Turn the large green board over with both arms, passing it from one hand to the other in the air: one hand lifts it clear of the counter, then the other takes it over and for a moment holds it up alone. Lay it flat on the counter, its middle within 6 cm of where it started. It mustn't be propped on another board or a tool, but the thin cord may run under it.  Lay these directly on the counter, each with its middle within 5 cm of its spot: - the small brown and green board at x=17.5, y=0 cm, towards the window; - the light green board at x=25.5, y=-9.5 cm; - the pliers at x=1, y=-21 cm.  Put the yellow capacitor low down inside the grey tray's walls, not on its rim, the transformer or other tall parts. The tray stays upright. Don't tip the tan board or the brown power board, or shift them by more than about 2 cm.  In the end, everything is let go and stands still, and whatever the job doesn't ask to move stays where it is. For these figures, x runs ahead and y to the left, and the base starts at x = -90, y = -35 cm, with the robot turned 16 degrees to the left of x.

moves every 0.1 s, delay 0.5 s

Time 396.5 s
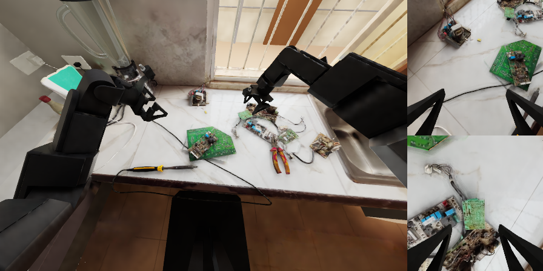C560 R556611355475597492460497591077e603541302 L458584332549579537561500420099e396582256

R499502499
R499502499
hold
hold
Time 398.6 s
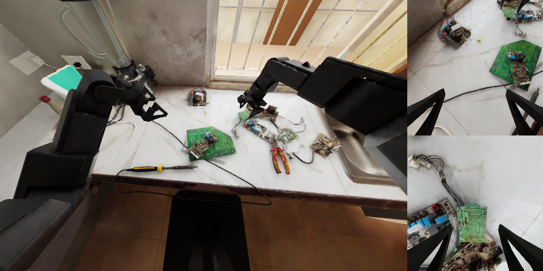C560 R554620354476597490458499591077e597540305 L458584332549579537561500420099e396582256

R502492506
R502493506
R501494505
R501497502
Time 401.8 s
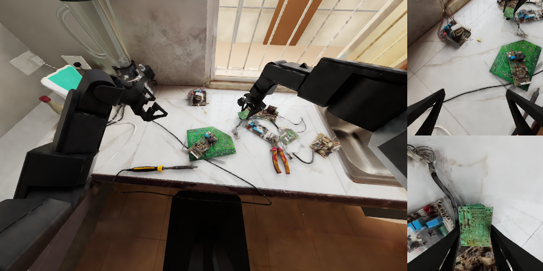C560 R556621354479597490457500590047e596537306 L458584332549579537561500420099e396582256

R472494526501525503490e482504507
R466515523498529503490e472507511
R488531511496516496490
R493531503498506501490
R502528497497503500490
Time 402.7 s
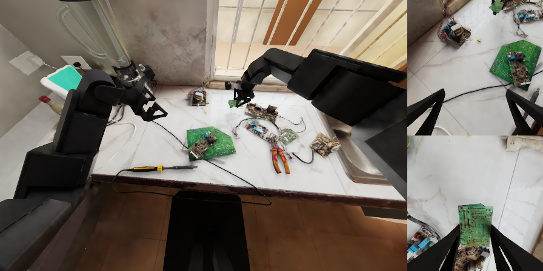C560 R543615367477597500492498600047e588538310 L458584332549579537561500421099e396582256

R499507495
R500507495
R499507494
R499506495
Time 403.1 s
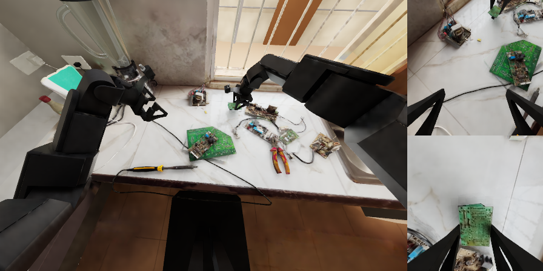C560 R543618367477597500493499600047e585540310 L458584332549579537561500420099e396582256

R499503497
hold
hold
hold
hold
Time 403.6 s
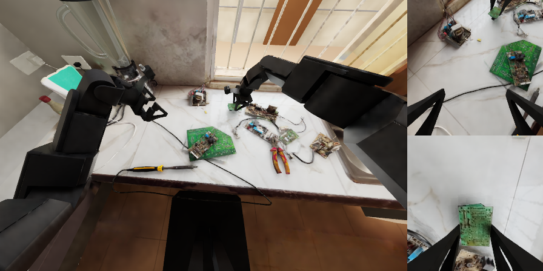C560 R544620366477597499493500600047e585541310 L458584332549579537561500420099e396582256

R500499500500500500522
R500499500500500500522
R500499500500500500516
hold
hold
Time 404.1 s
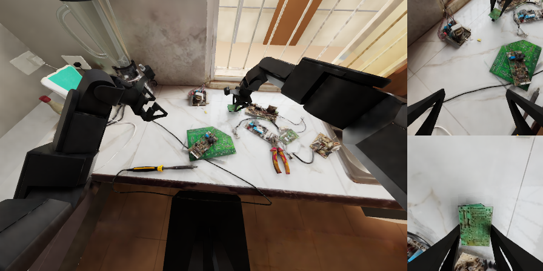C560 R543620366477597498493500600047e585541310 L458584332549579537561500420099e396582256

hold
hold
R500484500 L512507508497492501493
R500469501 L524515516495485502493
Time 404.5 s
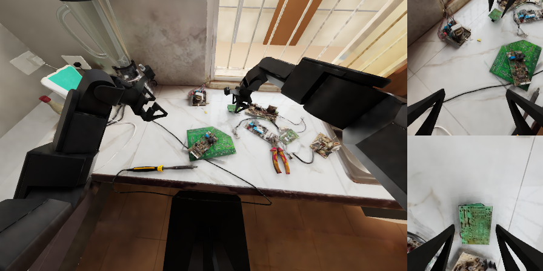C560 R543620366477597498493500600068e585541310 L458584332549579537561500420099e397583256

R508458488504506509500 L551520521494484500485e537514532
R524450478509514515500 L558525526493480501489e544510540
R545460457510517518500 L555526527492480503483
R544471439509519520500 L557530528490479502489
R532468431511519523500 L560532528490479502483e565503540
R530459430513520525500 L556532529490478502489e563494540
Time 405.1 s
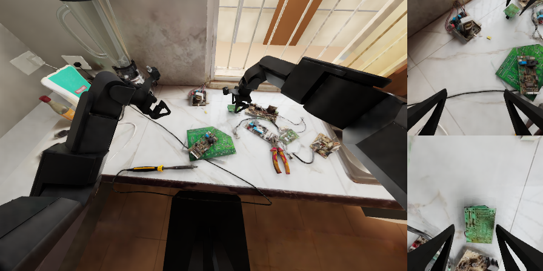C560 R539613365474597499497500600068e593542305 L464590339537583542578497437086e406586262

R533459435512518521500 L549532530490478505484
R532467440509515516500 L551535528489477504490
R512480463504505507500 L538536516491487503493
R497489484 L521536506494496502500e523493509
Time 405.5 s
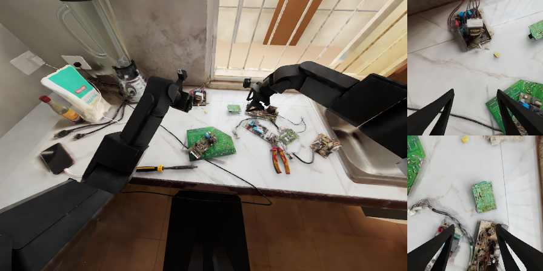C560 R555604351456587521527491596068e622543282 L485601350518589542595496468063e428590276

R492490497501498502500 L499524501497497502500e501496503
R494491498 L490511501498499504500
R494491498 L492500503
R494491499 L493499503
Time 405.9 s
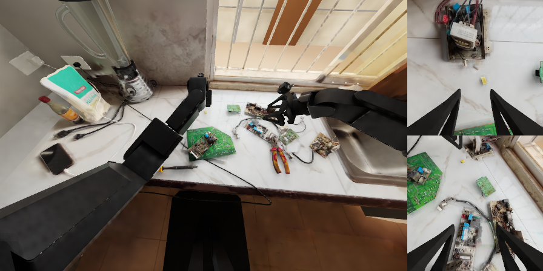C560 R568595332446573543551488585068e640541257 L504612361503593536600498496047e449588287

R496493499 L494499503
R499495500 L494499503
R499496500 L494500502
R500497501 L496500501
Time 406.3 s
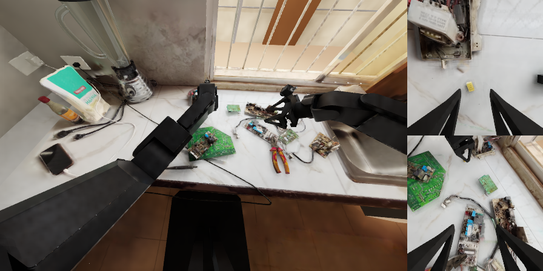C560 R567594332445572542550488586068e641540254 L504619360502594533600498498046e454587288

R500497501
R501497501
R501498501
hold
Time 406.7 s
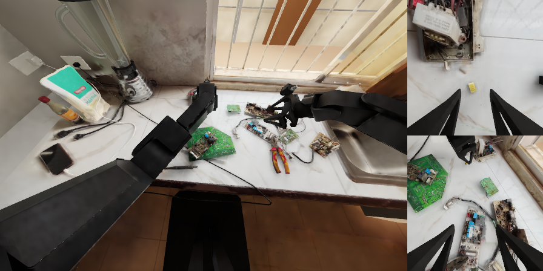C560 R566593332444572542549488586068e641540254 L503618361501594534600499499046e454587288

hold
hold
hold
L499507500
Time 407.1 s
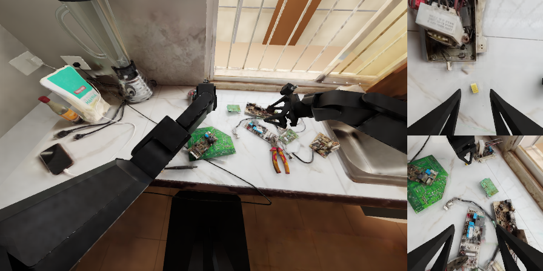C560 R566593332444571542549488586068e641540254 L503619361501594533600499499046e453587289

L499514499
L499515496
L500513494
L502511493e496499499
L502510492e496499499
L498505496
L498502498
L499502498
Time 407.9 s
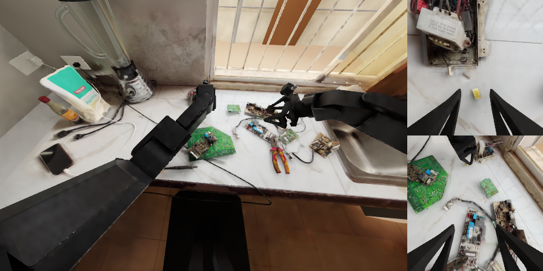C560 R566593332444571542549488586068e641540254 L502620363500593536600501498046e453587289

L500502498
hold
hold
hold
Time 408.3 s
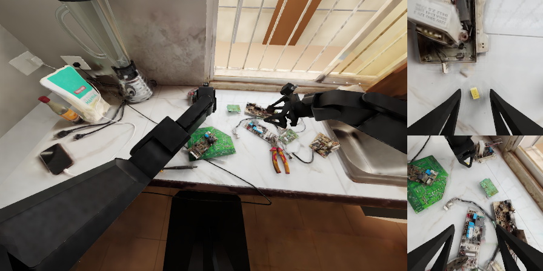C560 R566593332444571542549488586068e641540254 L503623362501594534600500498046e453587289

hold
L500501498
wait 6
L500499500501499500460
L500499500501499500460
L501499499500500499469
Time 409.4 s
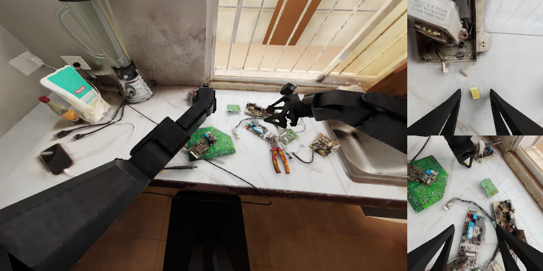C560 R566593332444571542549488586068e641540254 L503623361501594534600500498046e453587288

L501497500500501500488
L501497501501500500488
L500497501501500500488
L501485500
L501474500
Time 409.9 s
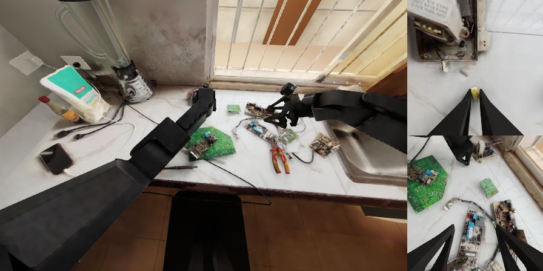C560 R566593332444571542549488586068e641540254 L502624361500594534600500499013e453587288

L491471515503505500490
L482472529504509500490e476476520
L470479538503509500490e470471523
L464486542504510502490
L468497534501508502490
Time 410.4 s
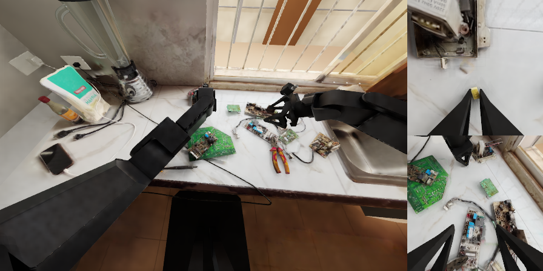C560 R566593332444571542549488586068e641540254 L502622359501595531600499500013e451586289

L471501529500507502490
L480502522
L487503514
L496502506
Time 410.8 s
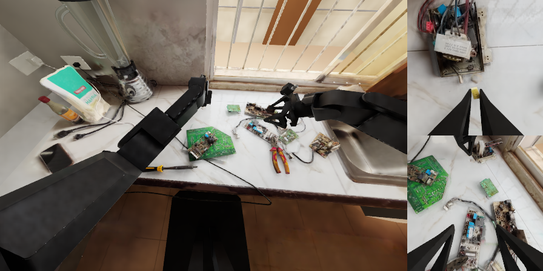C560 R566593332444571542549488586068e641540254 L495616370507594534598499482013e444580294

L500497504
L502495503
L502494503
L502494503
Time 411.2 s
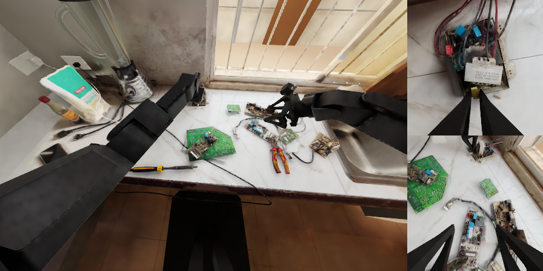C560 R566593332444571542549488586068e641540254 L488620377508594533597501475013e439576297

L502494503
L502494503
L502494503
L502494503
L501496503
L501498501
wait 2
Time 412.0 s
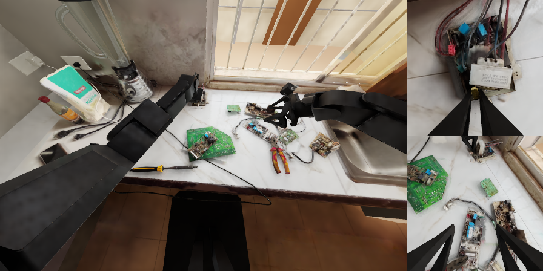C560 R566593332444571542549488586068e641540254 L487620377507594533597501476013e439575297

hold
hold
hold
hold
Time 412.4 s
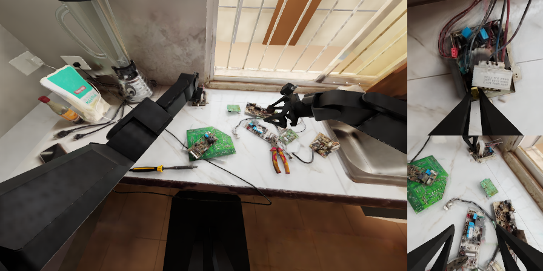C560 R566593332444571542549488586068e641540254 L487620378507594533597501476012e439575297

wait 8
L500499500500500500514
L500499500500500500509
L500499500500500500507
hold
hold
hold
L500483501
L500468501
L507459485501505499512
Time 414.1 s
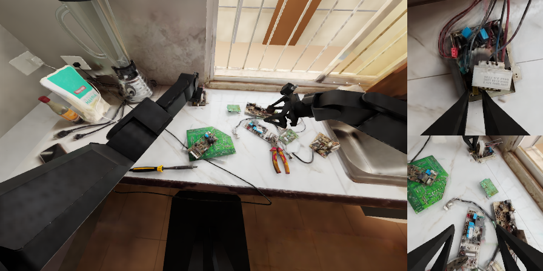C560 R566593332444571542549488586068e641540254 L487620378507594533597501476021e439575297

L509461467501509500512
L509480447501513501523
L511502431498515502517e468511478
L515511422496517503525e464499485
L512503426498518504518
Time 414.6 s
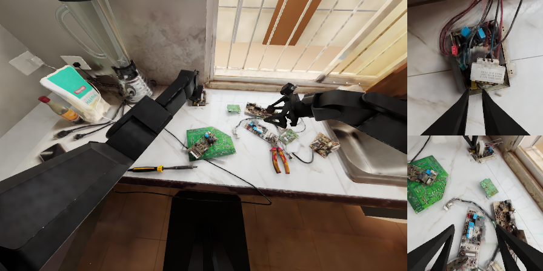C560 R566593332444571542549488586068e641540254 L489612375508595530597500474025e437575297

L512498428499518503526
L515499426498518503518e479479504
L514497427498519503525e486478509
L513494430499519503517
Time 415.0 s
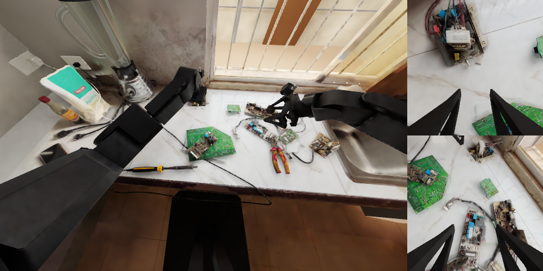C560 R566593332444571542549488586068e641540254 L494607353513596525591499459054e429575293

L508507450499513501513
L504521469499509501506
L496519485498502502500e497497500
L494515488497500502500e497494502
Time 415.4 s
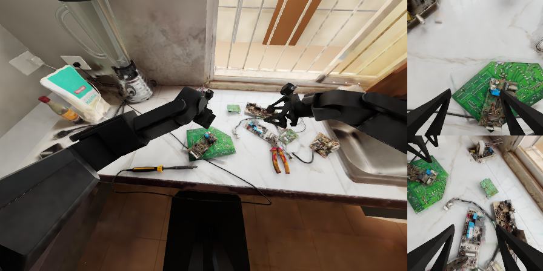C560 R566593332444571542549488586068e641540254 L499608325514597518580500441087e421571293

L492505496
L494499502
L495500501
L495500500
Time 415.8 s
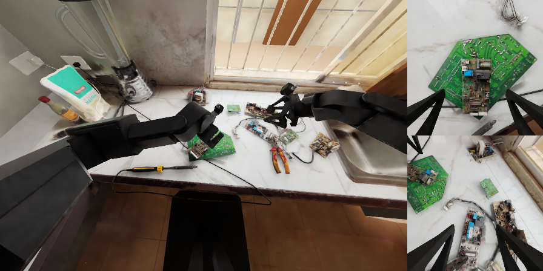C560 R566593332444571542549488586068e641540254 L503611312517597516573498431098e420568295

L496500500
L497499500
hold
hold
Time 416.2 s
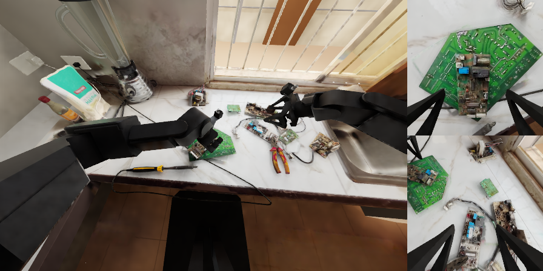C560 R566593332444571542549488586068e641540254 L503613311516598515572499431099e420568295

hold
hold
hold
hold
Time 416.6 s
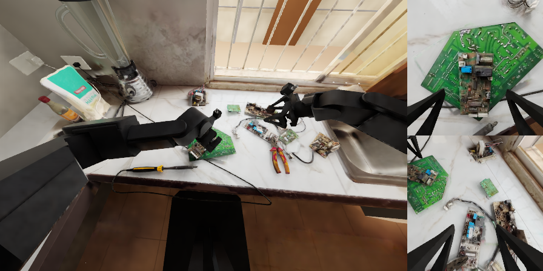C560 R566593332444571542549488586068e641540254 L501613311515598515573499431099e419567295

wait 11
L501509500501501501500
L501519501501503501500
L500523499e503496504
L497523500498498502500e503494505
L495515502500499503500
L496507507
L497504506
L497503504e501494504
L497502504e501494504
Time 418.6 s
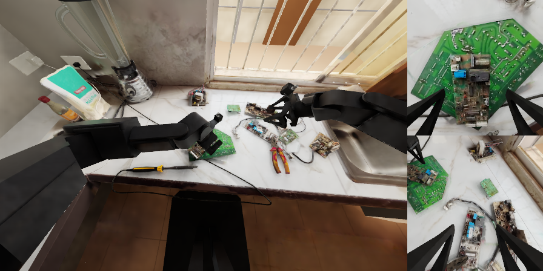C560 R566593332444571542549488586068e641540254 L503620309516598514569499428099e420567295

L497501505
L498501504
L499501501
hold
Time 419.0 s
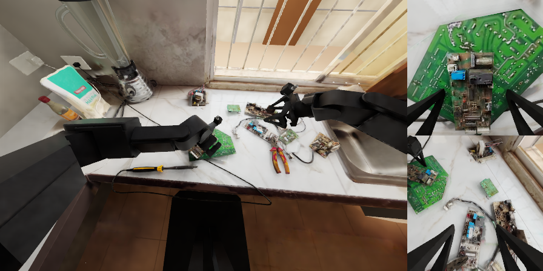C560 R566593332444571542549488586068e641540254 L503621310516598515571499429099e420566296

hold
hold
hold
hold
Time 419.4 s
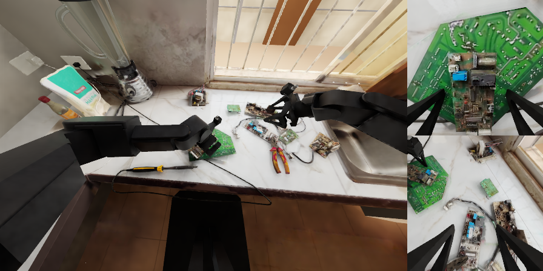C560 R566593332444571542549488586068e641540254 L502621310515598515571500429099e420565297

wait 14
L500499500
L500497500
L500497500500500501460
L500497500500501500460e501492505
L501498499500501500467e501492505
L500497499500501501487
L501498498500501500488
L502497498500502500488
L502484498
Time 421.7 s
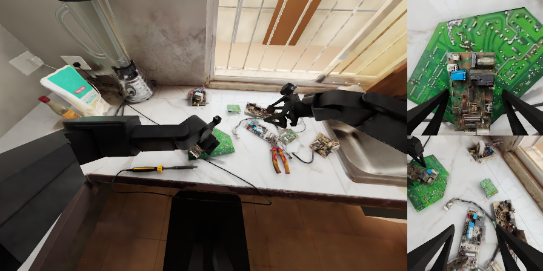C560 R566593332444571542549488586068e641540254 L502621311515598515571500430065e420565297

L502471499
L510469517501511498490
L517474532501522497490e502460520
L515484558503523498490e508457522
L513492570504526500490
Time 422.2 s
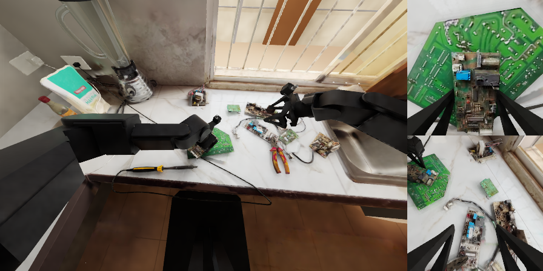C560 R566593332444571542549488586068e641540254 L501621311512598515572501430065e421562299

L515503566501526501490
L521504563501527501490
L520504560501524501490
L516506557501520501490
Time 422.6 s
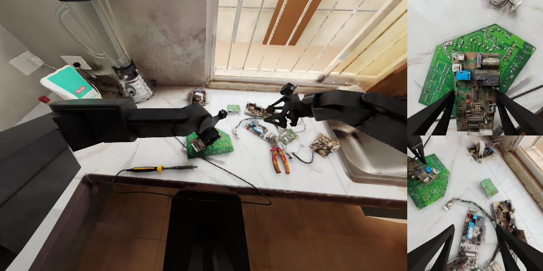C560 R566593332444571542549488586068e641540254 L505612321519598510548500412065e423552304

L510516537501509501490
L505524520
L504521501e511516498
L508518493e509516497
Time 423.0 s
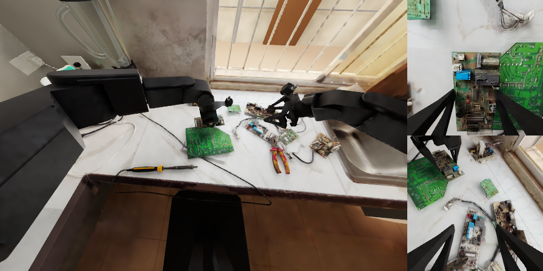C560 R566593332444571542549488586068e641540254 L511614342522598500505499400065e433541312

L514509489498501498490
L516499493
L516497494500502498490
L516497494499503497490
